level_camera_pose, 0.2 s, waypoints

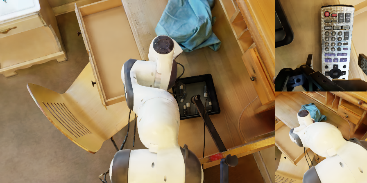R 84 1240 419, 1 100 9, -100 0 10, 80. Camera 1265, 0 97 25, 100 0 0
R521810355501600509400500510080

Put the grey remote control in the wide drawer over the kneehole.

R521812356501600510400500510080
